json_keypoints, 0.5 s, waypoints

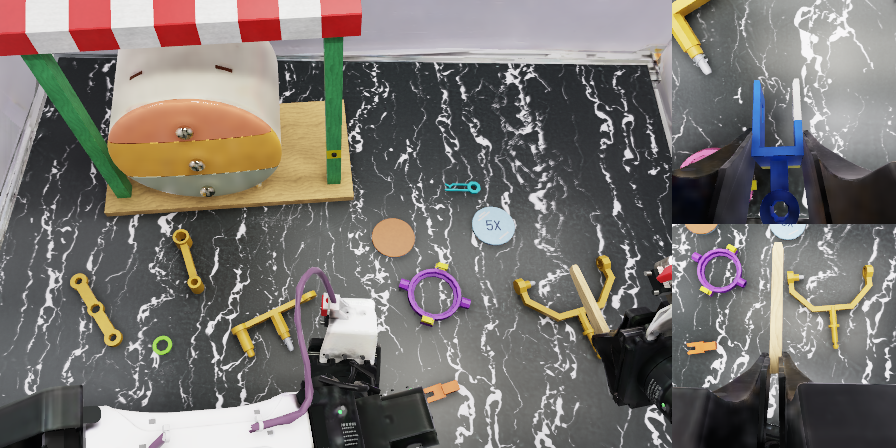R 174 -277 235, 80 18 -57, 21 -98 0, 8. L 157 7 75, 70 2 -71, 0 -100 -3, 33. Camera -7 10 853, 44 1 -90, 3 -100 0
{"right": {"points": [77.1, -298.2, 303.4, 170.6, -263.5, 235.3, 176.4, -290.4, 235.1]}, "left": {"points": [72.8, 4.9, 160.8, 156.6, -19.2, 74.3, 156.7, 33.6, 75.8]}}

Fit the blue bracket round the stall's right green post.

{"right": {"points": [77.0, -298.2, 303.3, 171.5, -267.1, 235.4, 175.7, -286.7, 235.3]}, "left": {"points": [74.2, 0.3, 174.4, 158.7, -9.2, 89.1, 158.8, 10.8, 89.2]}}
